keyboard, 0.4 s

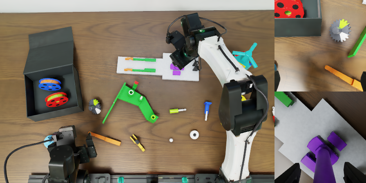R 155 833 424, -17 97 19, 77 1 64, 50. L -220 786 108, -8 66 75, 99 -5 15, 92. Camera 915, -2 94 33, 100 2 0

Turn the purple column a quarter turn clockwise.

R> a2 r1 s1 j1 x40
